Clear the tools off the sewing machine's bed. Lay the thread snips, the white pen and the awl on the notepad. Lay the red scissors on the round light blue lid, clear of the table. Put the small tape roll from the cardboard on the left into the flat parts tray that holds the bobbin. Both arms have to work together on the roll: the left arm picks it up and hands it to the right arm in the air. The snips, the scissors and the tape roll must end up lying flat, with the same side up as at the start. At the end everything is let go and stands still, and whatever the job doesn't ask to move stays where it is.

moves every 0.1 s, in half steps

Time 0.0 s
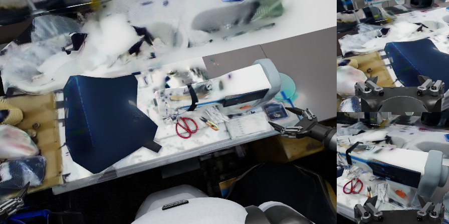C568 R597685323451562561578501563090e633651187 L380680263505557582600504491090e427650129

R477514502499500498460
R453530503497498497460
R412550503493494496464e522468523
R390564506492494493483e536456542
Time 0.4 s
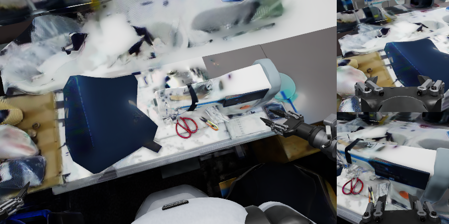C568 R590690325453564560579500562051e635650189 L380680263505557582600504491090e427650129

R374574497488490492494
R376574497488490492500
R375570501490492493500e548476608
R375570501490492493500e551462633
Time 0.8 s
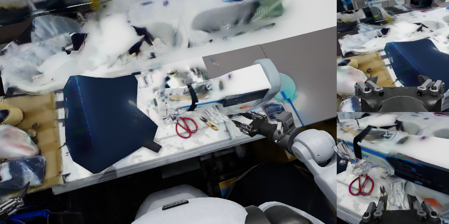C568 R567705327455571554576499564045e644645205 L380680263505557582600504491090e427650129

R377576493490490493500
R378574496490492493500
R380574498490492493500e502422736
R384572499492492491500e459392771
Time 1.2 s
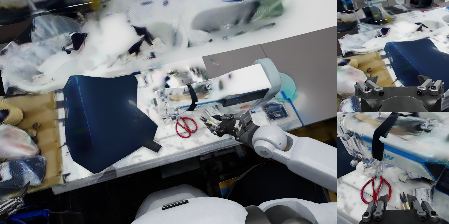C568 R539720329456576547574500568045e646633250 L380680263505557582600504491090e427650129

R393580502490496491500
R398582506493496490500
R419568508496498493500
R437550509e420520597
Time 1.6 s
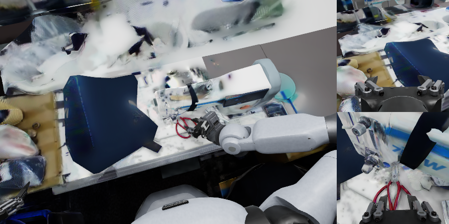C568 R520734330459580544573500569045e627621292 L380680263505557582600504491090e427650129

R471526508e464520539
R491508504
hold
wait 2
R494514507
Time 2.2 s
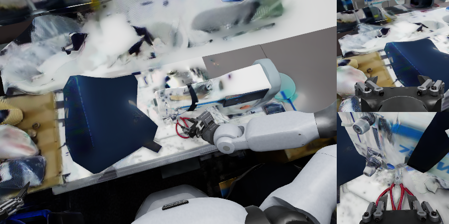C568 R517736331459580544573500569045e623623297 L380680263505557582600504491090e427650129

R490528514
R492530512
R496524507
R496520501
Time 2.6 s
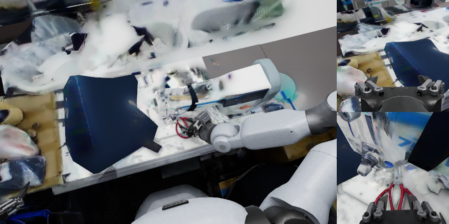C568 R516741333459580544573500568045e619625300 L380680263505557582600504491090e427650129

R498516501
R498508499
R501506498
R501506496
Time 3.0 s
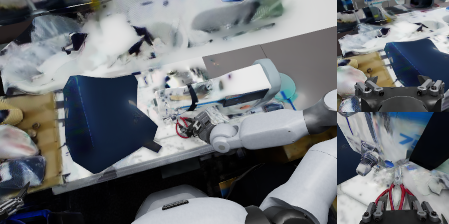C568 R516742333459580544573500568045e619626301 L380680263505557582600504491090e427650129

R503506497
R503506497
R503506497
R503506497
R503506497
R503500497498502499460
R503496497498502499460
R501496496500500500464
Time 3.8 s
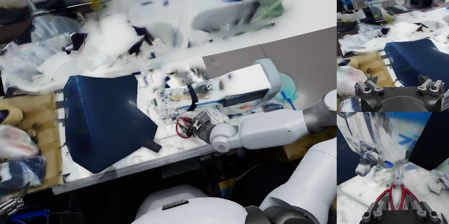C568 R516742333459580544574500568037e619626301 L380680263505557582600504491090e427650129

R501498496500500500464
R505488497500500500464
R507476496
R543468494500490500490
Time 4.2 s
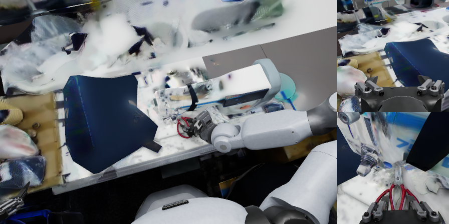C568 R518739332458580543572500569037e623624296 L380680263505557582600504491090e427650129

R576468491500484500490
R618480495500482500490
R628486489500476500490
R643494496500480500490
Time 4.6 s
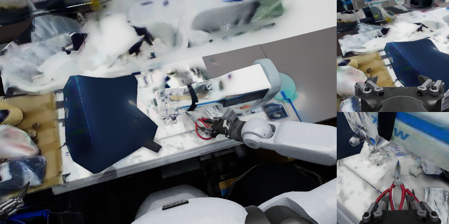C568 R540736329452581534558500581037e642626266 L380680263505557582600504491090e427650129

R639492501502480501490
R641492503502480501490
R641488508502480501490e506542387
R643488508502480501490e502512430
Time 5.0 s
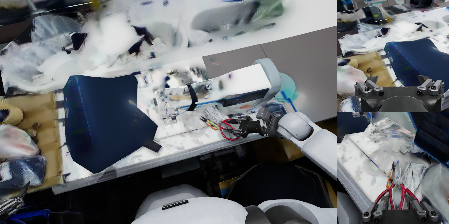C568 R567734327446580525542500591037e649639235 L380680263505557582600504491090e427650129

R647494503502480501490
R648496508502486499490
R647498509501490498490
R645496517
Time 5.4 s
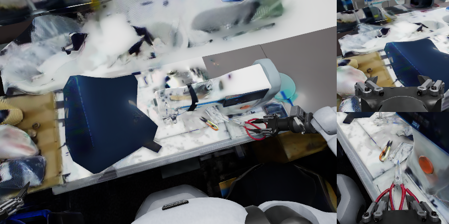C568 R591733326443580518531500595037e649639230 L380680263505557582600504491090e427650129

R648500522
R644498527501508498490
R643498531502514499490
R643498531502514499490
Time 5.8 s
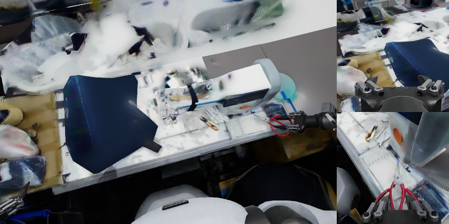C568 R619733330444580521534500594037e649639233 L380680263505557582600504491090e427650129

R642500527501514498490
R634498549499522498490
R624498567498530499490e494460594
R575498599501542498490
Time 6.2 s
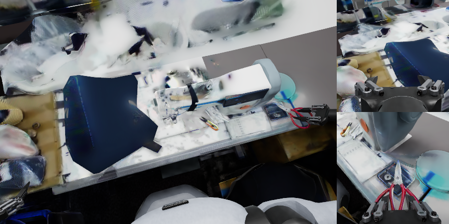C568 R644732341446579529547500588037e649634246 L380680263505557582600504491090e427650129

R539504617497552495490
R489498624498552499490
R466494630498548499490
R458504617499542502490
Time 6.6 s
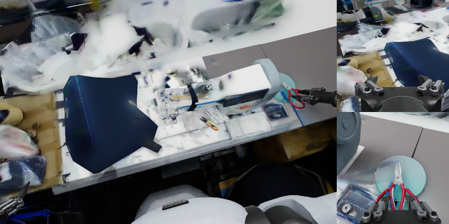C568 R647731370464580549581500559037e646629258 L380680263505557582600504491090e427650129

R461514605500538500490
R479532552496522499490
R487538515498506499490
R502532499
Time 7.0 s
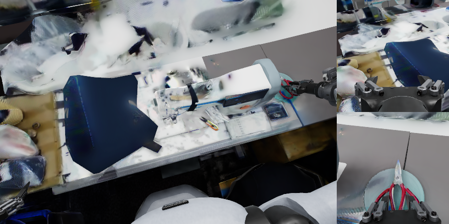C568 R643736381471580553588500548037e643626268 L380680263505557582600504491090e427650129

R506522495
R500506500
hold
hold
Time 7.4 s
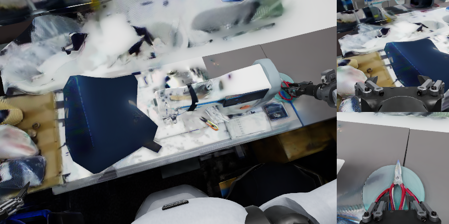C568 R643738381472580553588500548037e642626269 L380680263505557582600504491090e427650129

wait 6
R502500501500500500514
R502500501500500500508
R501488498500500500507
R499476498
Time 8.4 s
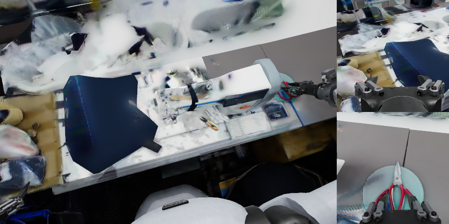C568 R644737380472580553588499548045e643627266 L380680263505557582600504491090e427650129

R483466464499496502500
R466462432499492502500
R448472399503490505500
R432476391505486506500
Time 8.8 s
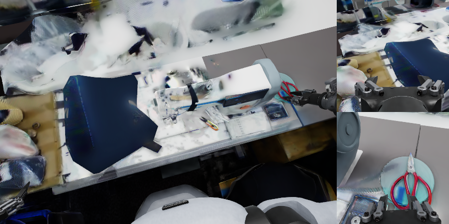C568 R639733363470582550585499553045e649636243 L380680263505557582600504491090e427650129

R415484392505484506500
R404488399505482504500
R384498412503482503500
R373502428501482502500
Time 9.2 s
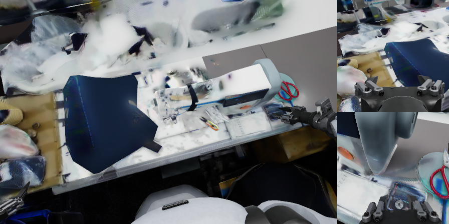C568 R623732345464580548580499560045e648644222 L380680263505557582600504491090e427650129

R359502449501480502500e497490476
R359504461503480503500e501488496
R354510466501480502500
R353510470501480504500
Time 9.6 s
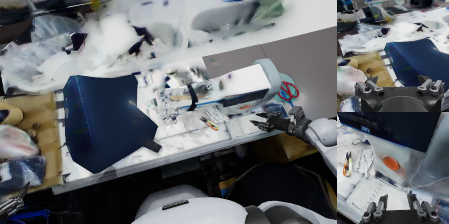C568 R596734337458578545572499569045e648643219 L380680263505557582600504491090e427650129

R350508473501480504500
R353508474501482502500
R353508476501480502500
R355508477501480504500e506460608
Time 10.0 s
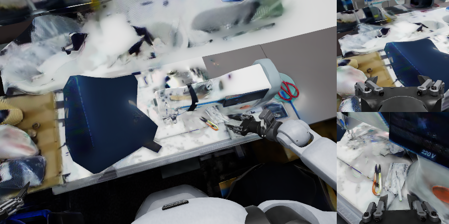C568 R564735333450577540562499579045e649641233 L380680263505557582600504491090e427650129

R387506482501484504500
R416508480499488502500
R459506490
R483502493
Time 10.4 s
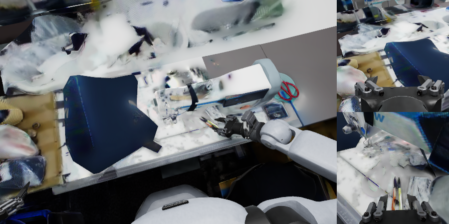C568 R550736331446576537557500582045e649634248 L380680263505557582600504491090e427650129

R501500498
hold
hold
hold
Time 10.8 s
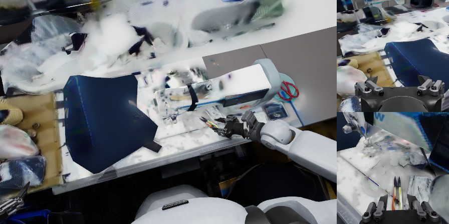C568 R550736331446576537557500582045e648633249 L380680263505557582600504491090e427650129

hold
R484508512500498500490
R470516523500498500490
R482522518501498496492
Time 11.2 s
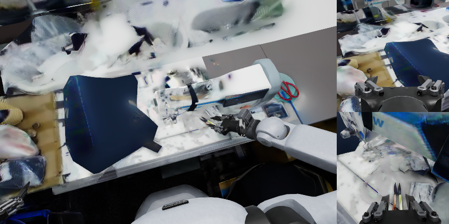C568 R545737334445575537556499583036e646628259 L380680263505557582600504491090e427650129

R497528503
R503526497
R505522497
R505514497
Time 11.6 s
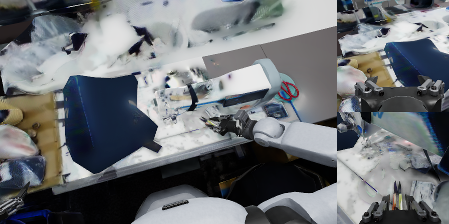C568 R545740334446575537556499583035e643625266 L380680263505557582600504491090e427650129

R505508497
R502504499
R502504499
R502504499
R502504499
R502504501
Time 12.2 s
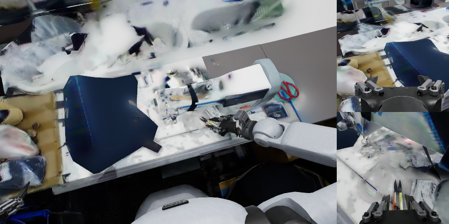C568 R545741334446576537556499583035e643624267 L380680263505557582600504491090e427650129

hold
hold
hold
hold
R500500500500500500466
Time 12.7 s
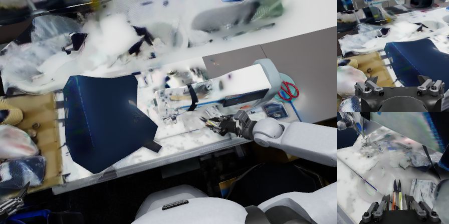C568 R545741334446576537556499583029e643624267 L380680263505557582600504491090e427650129

R500498500500500500466
R500498500500500500477
R500498500499500502487
R501486496499500502487
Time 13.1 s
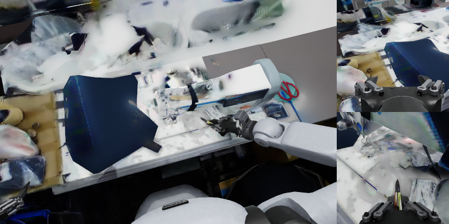C568 R546741334446576537556499583014e644626264 L380680263505557582600504491090e427650129

R504474495500500500487
R537462486
R572456481501496502490
R605466491501500504490
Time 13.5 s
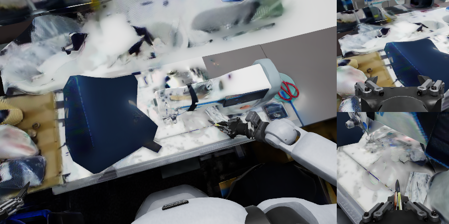C568 R556735329445576534553500585014e649639239 L380680263505557582600504491090e427650129

R629478502504500501490
R644494505501500498490
R645498509500498500490
R645498523502498499490
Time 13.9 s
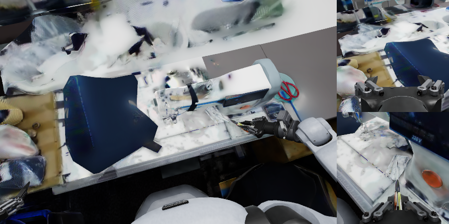C568 R578733329443575533550500587014e648644223 L380680263505557582600504491090e427650129

R647502530501498498490
R625514530
R608528529501498498490
R559534513
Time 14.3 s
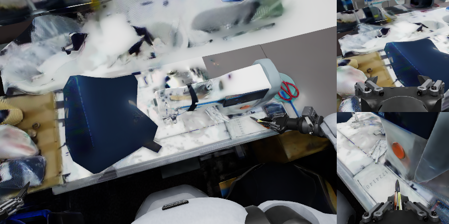C568 R604737334443575532548499588015e649642228 L380680263505557582600504491090e427650129

R527532508
R502518501
R500504500
hold
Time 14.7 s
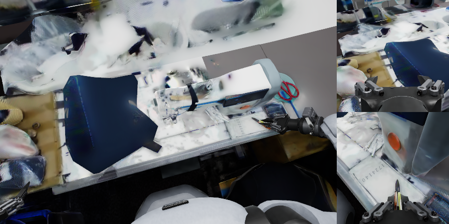C568 R606740334443576531548500588015e649641230 L380680263505557582600504491090e427650129

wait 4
R499498502500500500514
R499498502500500500513
R499488502500500500511
R498478499
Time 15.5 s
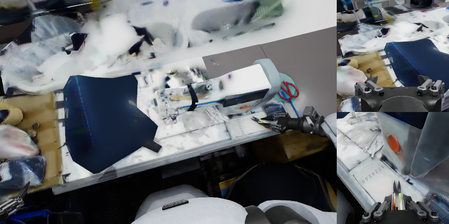C568 R606738335443576532548500588026e649642229 L380680263505557582600504491090e427650129

R471468494500506500500
R443466490501510502500
R400478487503514505500
R375494486503518505500
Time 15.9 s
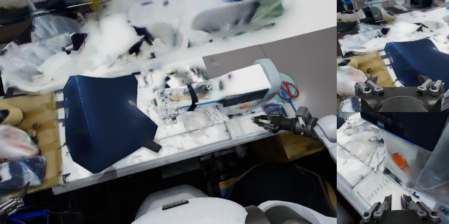C568 R593734335446575539557499582026e648644223 L380680263505557582600504491090e427650129

R358504488502514507500
R357506498502514507500
R364508508501514504500
R365506513501512504500
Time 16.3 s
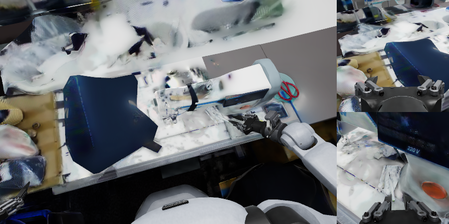C568 R567735337449572547567499574026e648647227 L380680263505557582600504491090e427650129

R394506513501510502500
R422506504499506502500
R461506499
R485504496
